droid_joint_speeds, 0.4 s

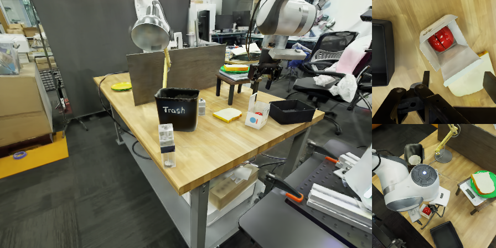R joints -8 5 -11 -141 13 149 -7, 471 -157 175, 9 7 -99, 40 91 10, 72. Camera 24 571 445, 71 -51 -49, -59 -81 -2

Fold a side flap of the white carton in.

[0.02, 0.01, -0.04, -0.03, 0.31, 0.24, 1.09, 0.19]
